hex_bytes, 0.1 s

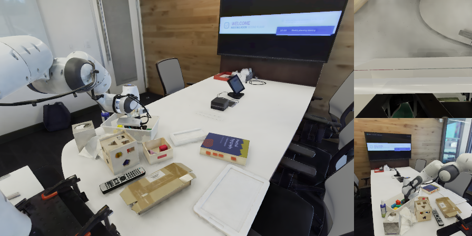R -261 624 962, 0 100 0, -98 0 21, 51. Camera 643, -1 45 89, 100 2 0

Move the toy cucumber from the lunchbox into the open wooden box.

82F80274B800800800E00
